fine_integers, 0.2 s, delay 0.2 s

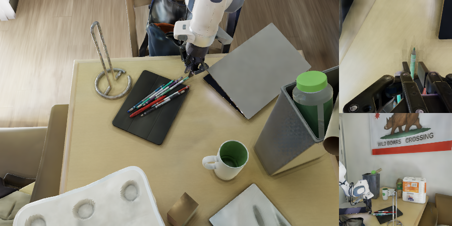R 627 95 40, 13 -13 -98, 70 71 -1, 19. Camera 1281 112 974, -45 -6 -89, -14 99 0
62693,9484,4005,11212,27508,-1143,1901

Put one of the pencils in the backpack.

62797,9613,2441,11409,27366,-1147,1937
